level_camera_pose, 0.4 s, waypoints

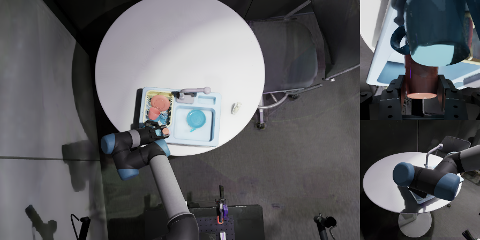R -72 1315 145, 75 62 24, -31 1 95, 32. Camera 1475, 0 99 15, 100 0 0
R482829286575562524469501595032

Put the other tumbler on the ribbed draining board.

R482830286575561524469502595000
